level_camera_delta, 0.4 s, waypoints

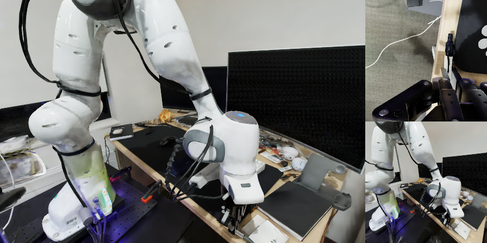R 126 480 376, 1 100 0, 68 0 73, 10. Camera 502, -2 35 94, 100 5 0

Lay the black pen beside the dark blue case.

R496450500500500502490
